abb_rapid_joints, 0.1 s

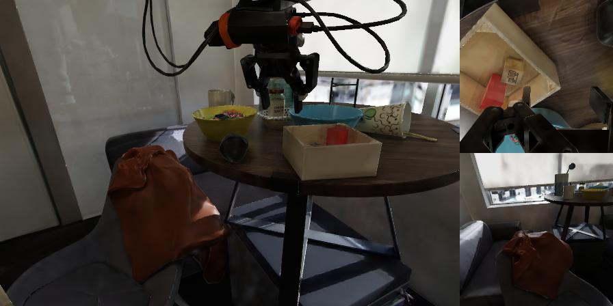R joints -26 7 -18 -102 17 121 -46, 515 -406 112, 29 1 -96, 5 100 2, 66. Camera 67 -609 209, 75 56 -36, 58 -81 -5
MoveAbsJ [-25.5,6.9,-17.6,-102.4,16.6,121.5,-46.0], vmax, fine, tool0;
g_MoveTo 65.6;

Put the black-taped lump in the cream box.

MoveAbsJ [-23.2,3.5,-16.2,-104.5,8.7,115.2,-51.3], vmax, fine, tool0;
g_MoveTo 73.2;
